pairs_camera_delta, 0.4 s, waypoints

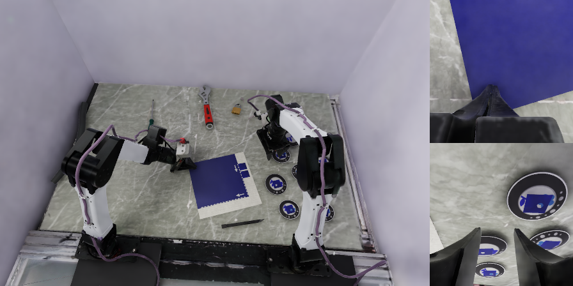R 224 45 996, -1 45 89, 95 -28 15, 39. L -82 90 1005, 91 25 32, -4 85 -53, 0. Camera 920, 1 -53 -85

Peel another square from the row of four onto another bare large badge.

R: position x=-98 y=+36 z=-15 rotation rx=-0.9 ry=+0.3 rz=+4.1 grip=+1 | L: position x=-11 y=+16 z=+14 rotation rx=-3.6 ry=-5.0 rz=+0.6
